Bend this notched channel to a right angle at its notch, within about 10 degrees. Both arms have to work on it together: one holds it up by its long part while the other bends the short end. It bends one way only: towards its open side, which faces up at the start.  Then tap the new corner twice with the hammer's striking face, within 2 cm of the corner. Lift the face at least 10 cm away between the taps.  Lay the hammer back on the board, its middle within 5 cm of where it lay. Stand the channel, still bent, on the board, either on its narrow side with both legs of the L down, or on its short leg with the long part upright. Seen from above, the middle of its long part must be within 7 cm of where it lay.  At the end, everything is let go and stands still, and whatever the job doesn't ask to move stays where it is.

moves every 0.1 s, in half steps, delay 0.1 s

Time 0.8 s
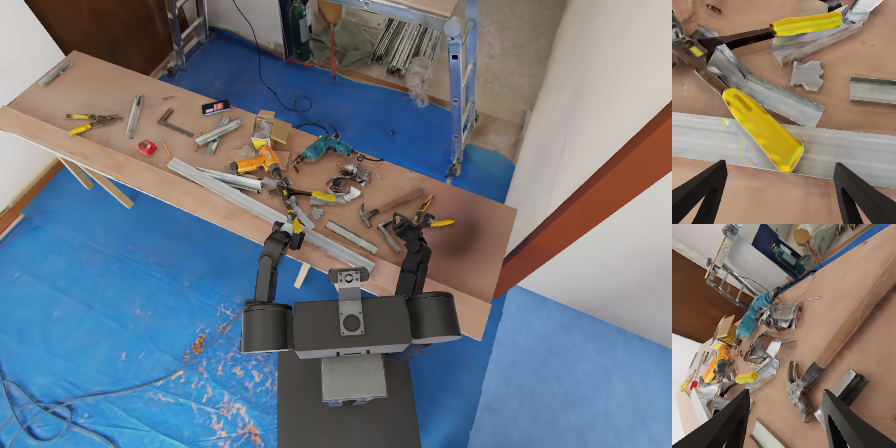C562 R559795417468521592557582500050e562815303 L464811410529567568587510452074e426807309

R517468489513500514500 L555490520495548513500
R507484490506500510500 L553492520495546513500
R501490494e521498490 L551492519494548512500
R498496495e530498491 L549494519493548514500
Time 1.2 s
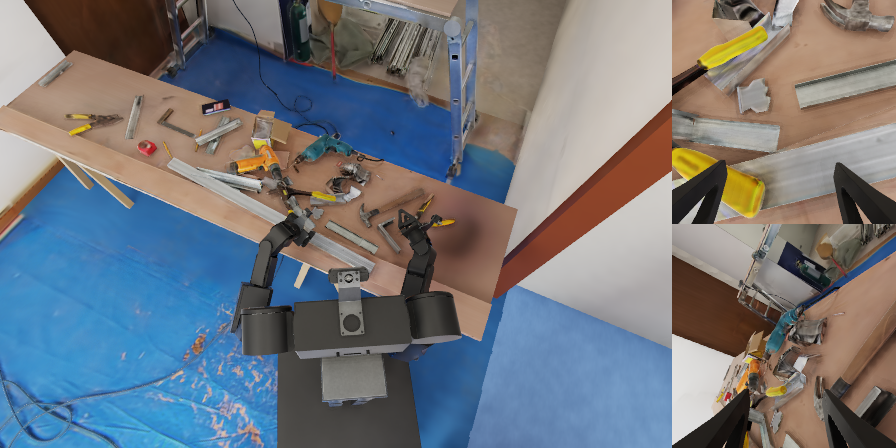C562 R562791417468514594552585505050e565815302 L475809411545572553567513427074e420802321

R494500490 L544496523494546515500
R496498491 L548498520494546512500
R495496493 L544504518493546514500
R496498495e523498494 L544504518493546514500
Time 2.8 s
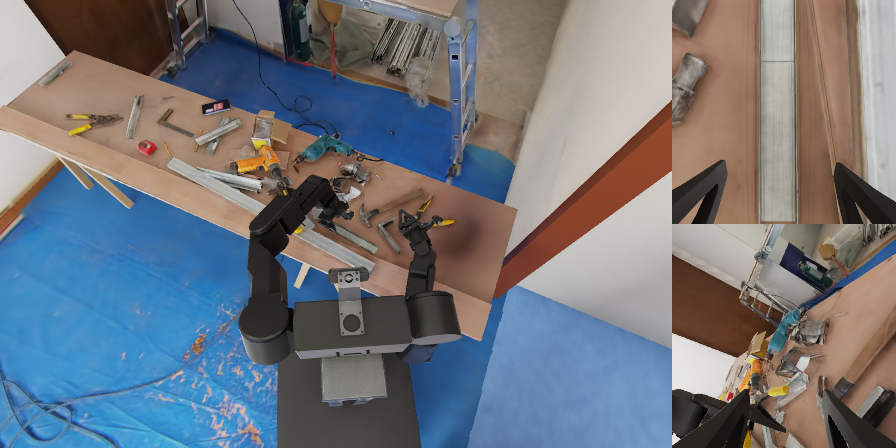C562 R562790416467513594552585506050e573814300 L508822416539588473444500417074e444751381

L495510504e511474510
L499500506e504474509
L485498515505502507500
L496490512
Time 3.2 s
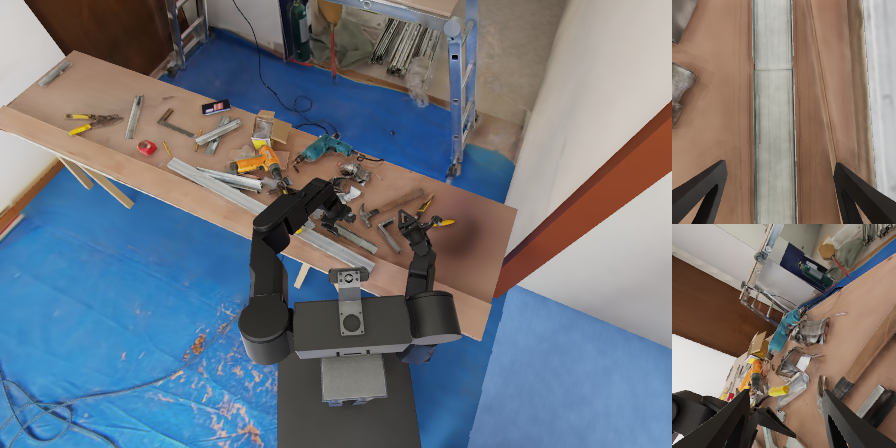C562 R561790416467513594552585506050e573814300 L507824415537589473444498417074e447750382

L498492508
L500492509
L499494506
L500496504
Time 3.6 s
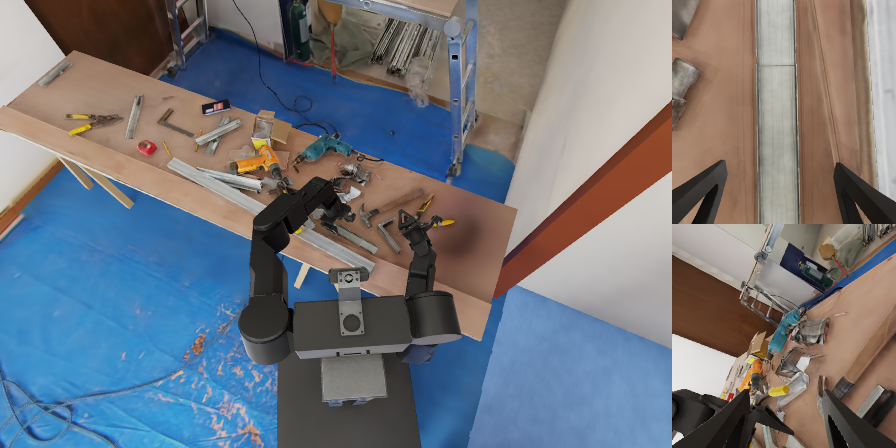C562 R561790416467513594552585506050e573814300 L507823416537589474444499417074e447749382

hold
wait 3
L493510505500498500495
L488516510500496500495
L481532510
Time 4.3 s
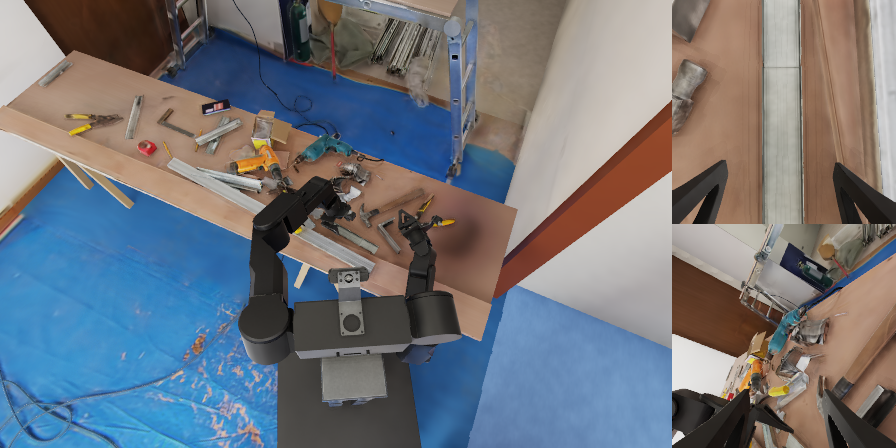C562 R561790416467513594552585506050e573814300 L507824417539588474445500417071e447748383

L485542508
L490540502
L502532496
L512524490
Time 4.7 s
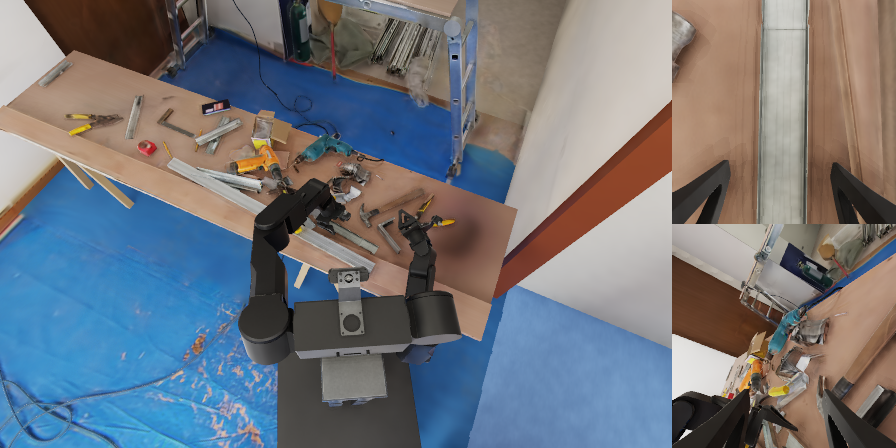C562 R561790416467513594552585506050e573814300 L503830420539589476447500415069e449748383

L510520489
L505516491e510496503
L506514489e508496502
L500510491
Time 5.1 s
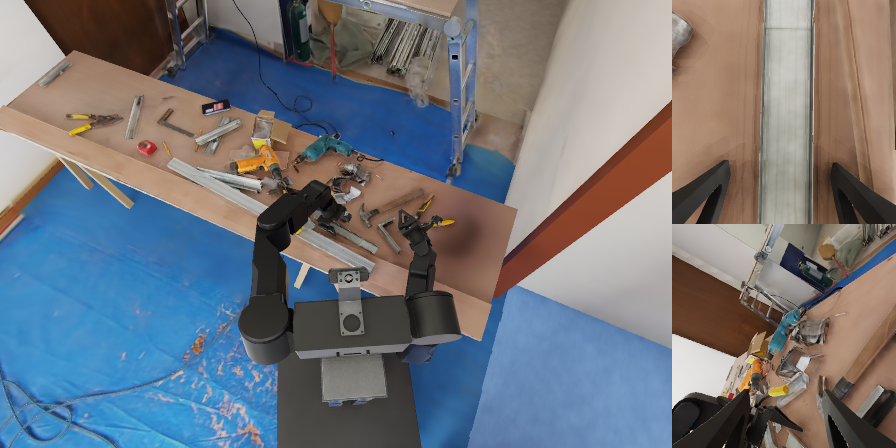C562 R561790416467513594552585506050e573814300 L504832419539588474447499415069e451748383

L505500498
L506500497502500501460
L506500497502500501460
L510500494499502497460
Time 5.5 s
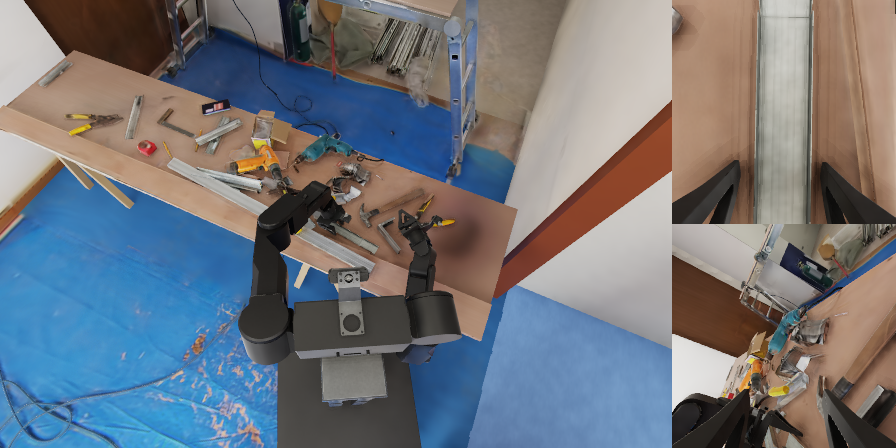C562 R561790416467513594552585506050e573814300 L503832420537590477447500415036e451748383

L511502492497502496465
L503504495499502502465
L505502496500502500465
L505490496
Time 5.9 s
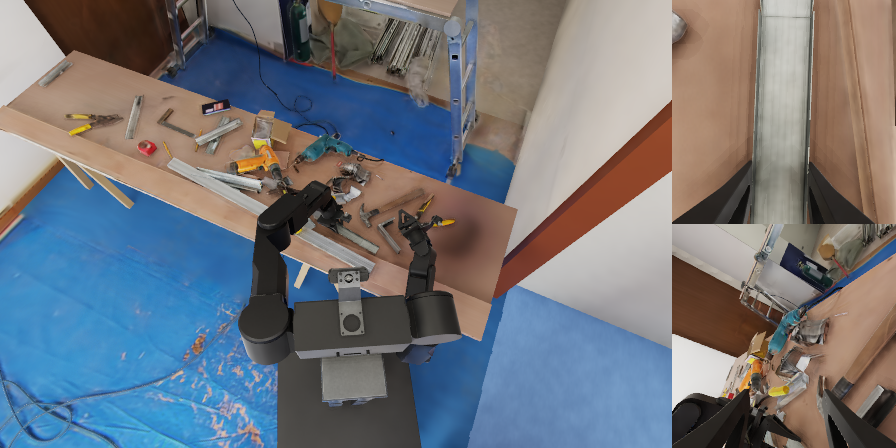C562 R561790416467513594552585506050e573814300 L504832419539589476447500415035e451748383

L505480496
L509456496499498497490
L505436503499494497490
L510436507501480494490e447498493
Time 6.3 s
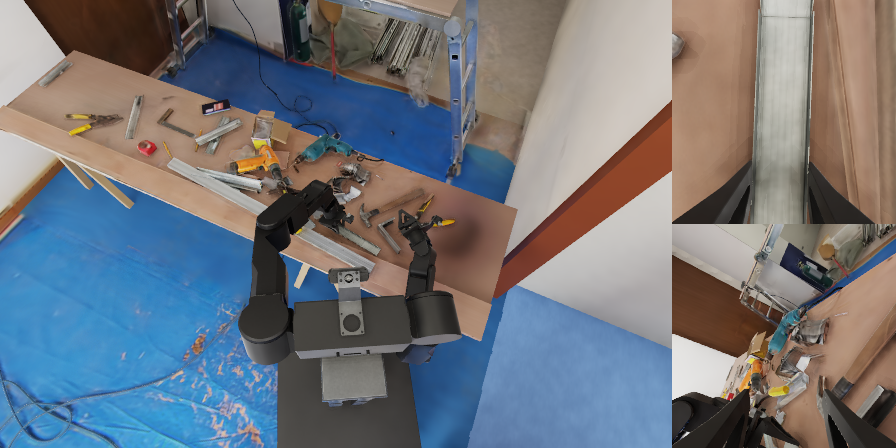C562 R561790416467513594552585506050e573814300 L505828417536589474447497415035e448749383

L518446509504466493490e441520483
L518468505504458493490
L524490488497452489490
L524506474495454493490
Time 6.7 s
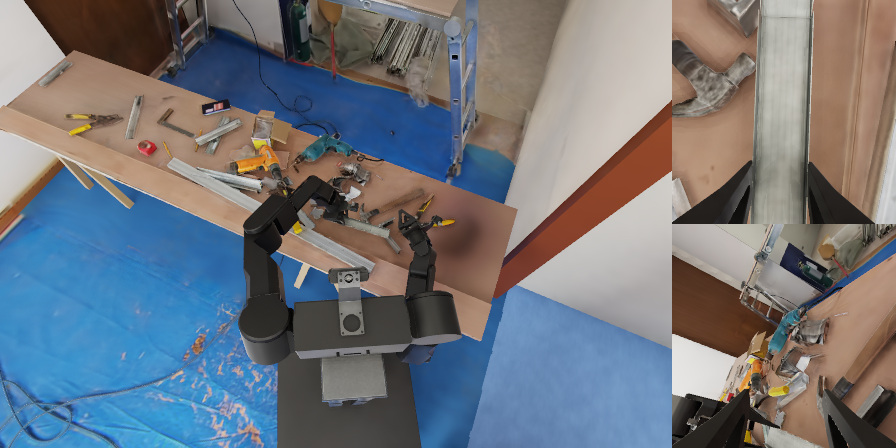C562 R561790416467513594552585506050e573814300 L510817421545588488473501404035e438752380

L533492475496456491490
L539480477499458488490
L540480475498460486490
L542482472496468473490
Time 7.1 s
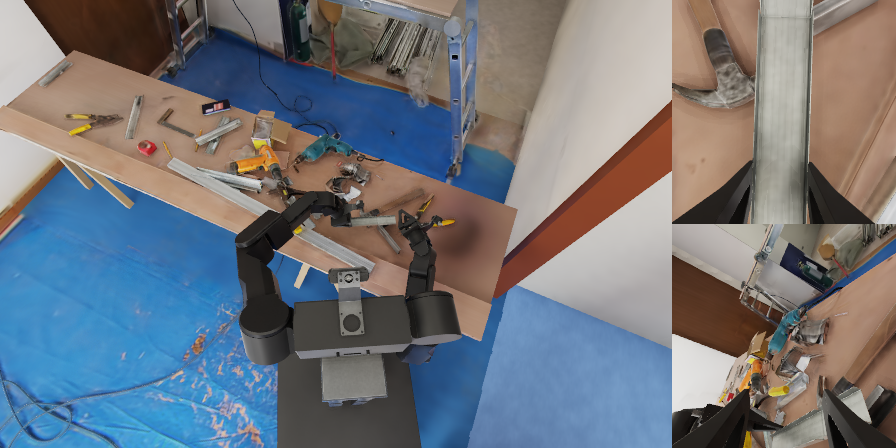C562 R561790416467513594552585506050e573814300 L516817419550587504510499400035e431763373

L540482475499474463490
L532484483500478457490
L529486483502482454490
L523490490499482459490e492560451
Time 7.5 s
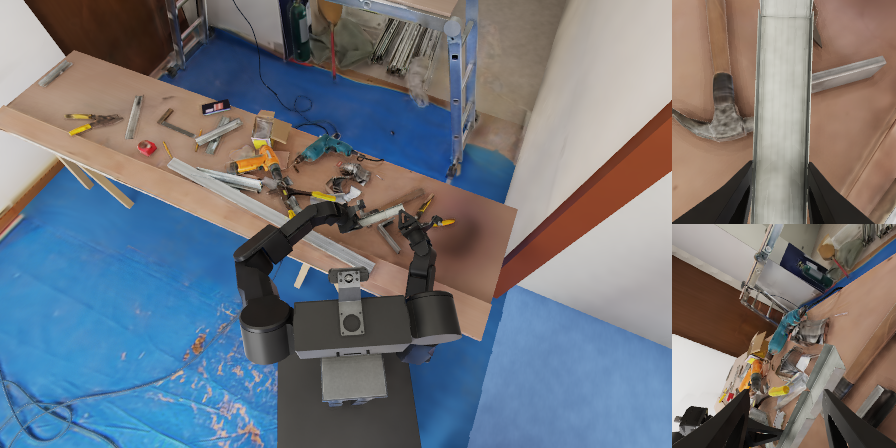C562 R561790416467513594552585506050e573814300 L525813416569571514527493404035e428773365

L520492488499486463490e499554454
L513492493501490476490
L505496494501496489490
L503492499
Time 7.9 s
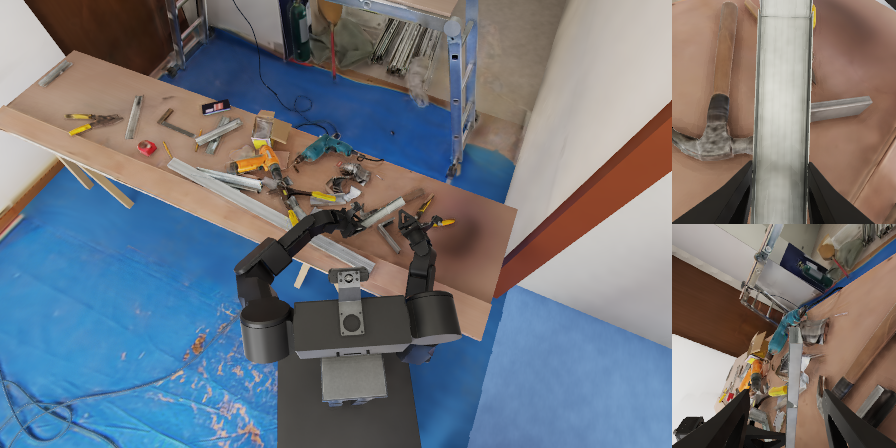C562 R561790416467513594552585506050e573814300 L528812414581555521533487407035e427782358

L500494500
hold
hold
hold
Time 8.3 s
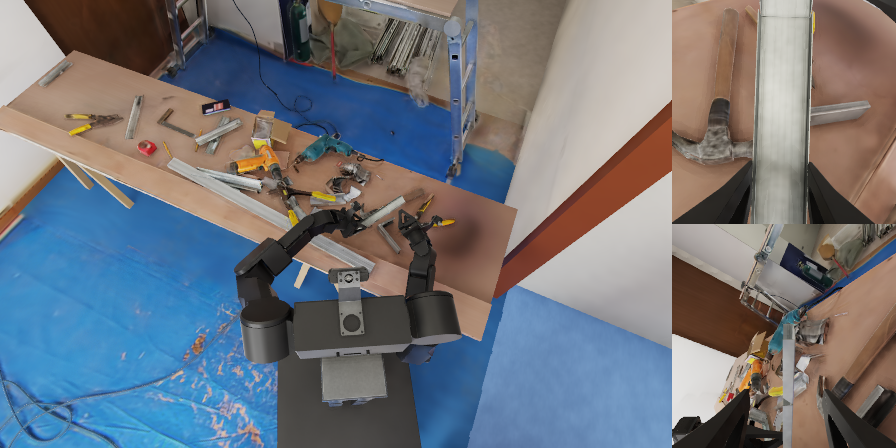C562 R561790416467513594552585506050e573814300 L528811414581554521533487407035e427782358

hold
hold
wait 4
R500500513500500500493
R498500526502500501493
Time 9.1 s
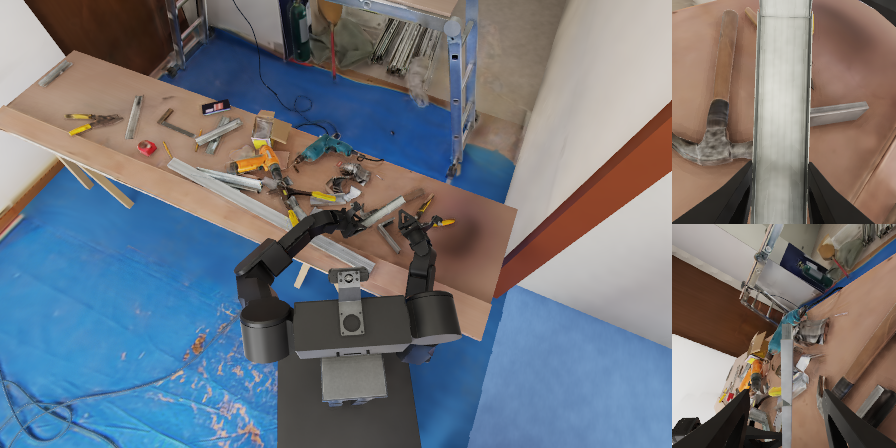C562 R561790416467513593552585506047e573814301 L528811414581554521533487407035e427782358

R491500552503500499495
R486504574
R482500583
R483508577
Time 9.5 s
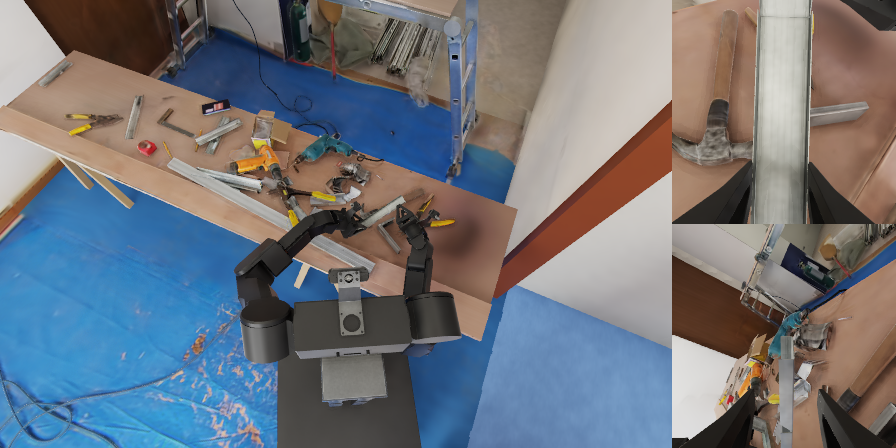C562 R559790426467512594551585507043e573814308 L528811414581554521533487407035e427782358

R487514556
R491512540
R494504524
R496502516
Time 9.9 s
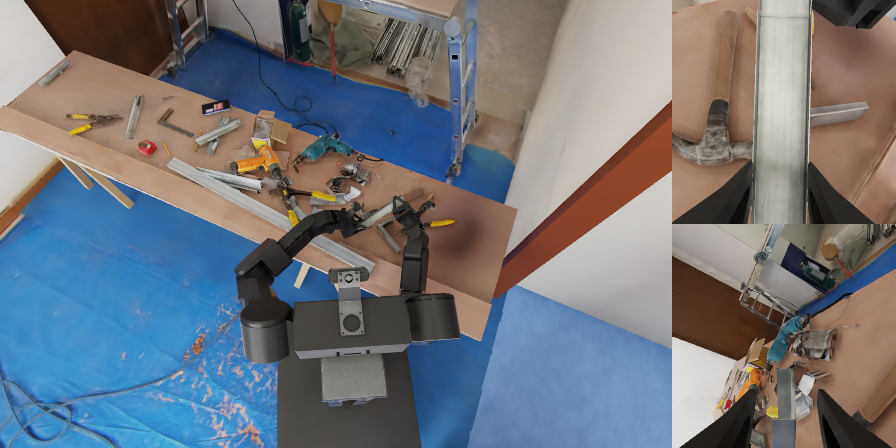C562 R557792432467513593552585507043e572814315 L528811414581554521533487407035e427782358

R498498512500502500460
R499498511500502500460
R497496510500502500473
R497498510500502500492
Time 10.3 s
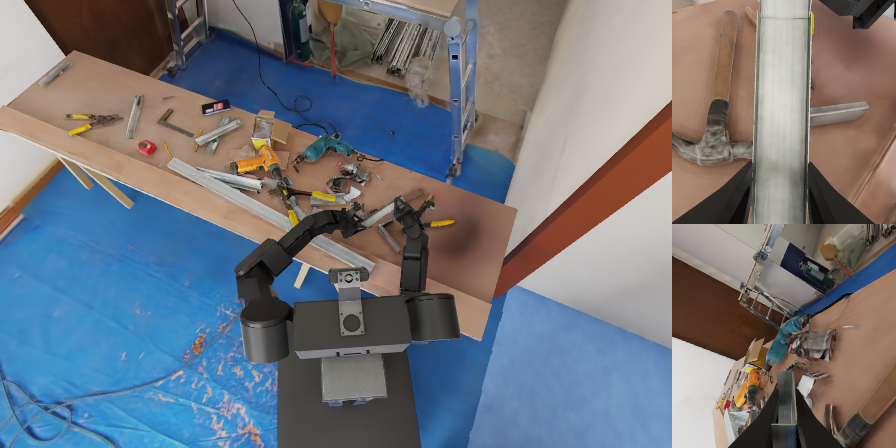C562 R557792433467513593552585506010e572813315 L528811414581554521533487407035e427782358

R500498509500502500492
R499500506502500501492
R498498504504500493492
R496496503505500487492
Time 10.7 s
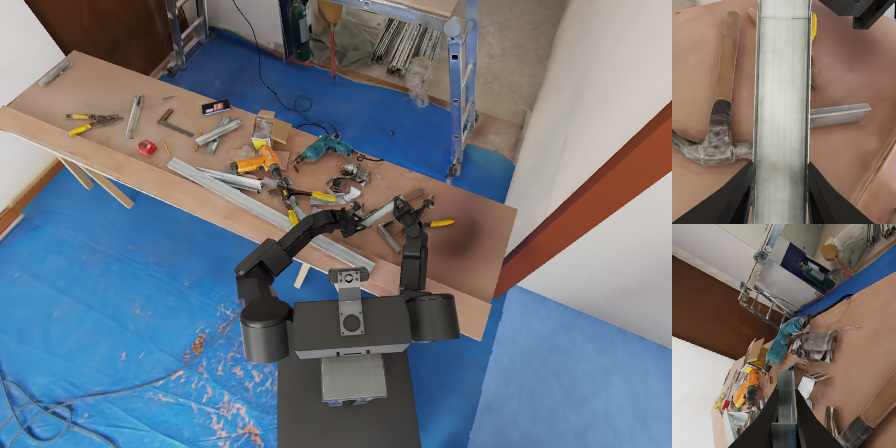C562 R556792433467513594553584507010e573813316 L528811415581554522534487407035e427782358

R493490501509498473492
R490486497514494460491
R491486495514492455491 L504500497
R493486492515494454491 L505500496
